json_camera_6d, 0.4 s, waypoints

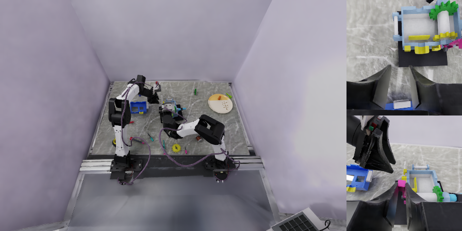R -64 -57 952, -17 -84 51, 99 -13 11, 14. L -117 -117 1038, 80 23 55, 12 84 -52, 36. Camera 937, 2 -53 -85
{"right": {"position": [-0.064, -0.057, 0.952], "rotation": [0.032, -0.524, -0.851, 0.986, -0.125, 0.114], "gripper": 0.014}, "left": {"position": [-0.117, -0.117, 1.038], "rotation": [0.584, -0.485, -0.651, 0.117, 0.844, -0.523], "gripper": 0.036}}

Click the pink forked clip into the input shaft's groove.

{"right": {"position": [-0.063, -0.055, 0.957], "rotation": [0.025, -0.528, -0.849, 0.986, -0.128, 0.108], "gripper": 0.000}, "left": {"position": [-0.117, -0.117, 1.038], "rotation": [0.584, -0.485, -0.651, 0.117, 0.844, -0.523], "gripper": 0.036}}
